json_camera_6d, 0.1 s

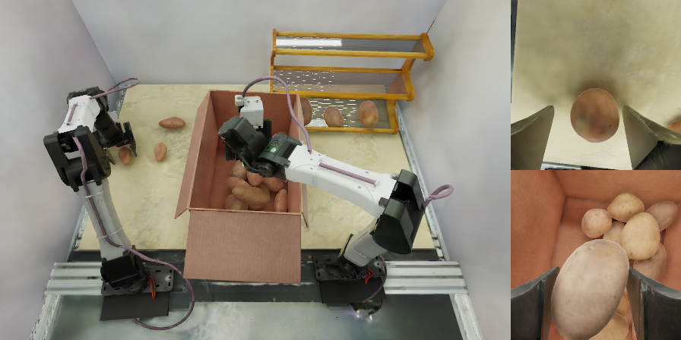R -27 -72 772, -16 -44 88, 99 -10 13, 68. L -472 -50 984, -1 52 85, 90 -37 24, 72. Camera 859, 1 -48 -88
{"right": {"position": [-0.027, -0.072, 0.772], "rotation": [-0.033, -0.891, -0.453, 0.987, -0.102, 0.128], "gripper": 0.068}, "left": {"position": [-0.472, -0.050, 0.984], "rotation": [-0.443, -0.769, 0.461, 0.896, -0.374, 0.237], "gripper": 0.072}}

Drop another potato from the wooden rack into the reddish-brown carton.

{"right": {"position": [-0.026, -0.035, 0.807], "rotation": [-0.055, -0.909, -0.414, 0.994, -0.088, 0.060], "gripper": 0.088}, "left": {"position": [-0.466, -0.052, 0.985], "rotation": [-0.427, -0.776, 0.464, 0.904, -0.368, 0.216], "gripper": 0.071}}
